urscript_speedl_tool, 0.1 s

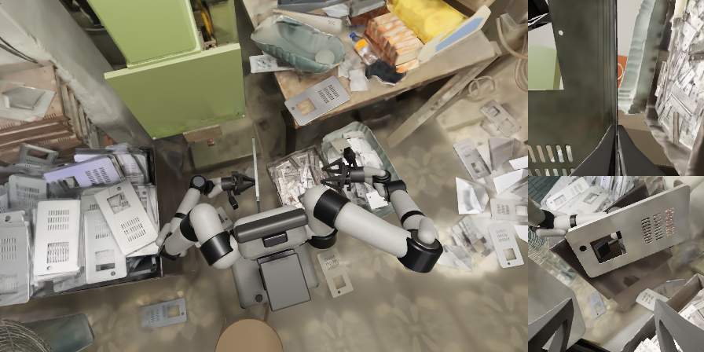R 210 1076 311, -95 30 6, 20 46 87, 61. L -42 1270 338, 100 -1 8, 2 98 -21, 2. Camera 1302, 0 96 28, 100 0 0

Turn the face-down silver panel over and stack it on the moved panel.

speedl(in_tool([-0.027, -0.031, 0.046, 0.27, 0.05, -0.24]), a=5) # right
rq_move(80) # right
speedl(in_tool([0.019, -0.021, 0.159, 0.51, 0.02, -0.13]), a=5) # left
rq_move(255) # left
